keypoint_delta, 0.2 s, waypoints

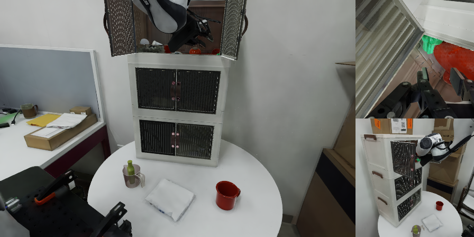R 124 -8 807, 76 40 51, -65 55 53, 37. Camera 624, 1 40 92, 100 -2 0

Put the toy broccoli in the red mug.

R513507516504489497501496503
